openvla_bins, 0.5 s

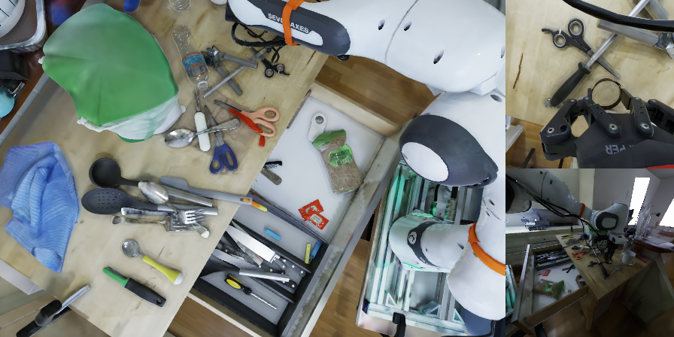R 10 -396 766, 0 12 99, -99 -15 1, 56. Camera 754, 0 -13 -99

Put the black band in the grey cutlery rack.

128 126 111 128 128 128 45
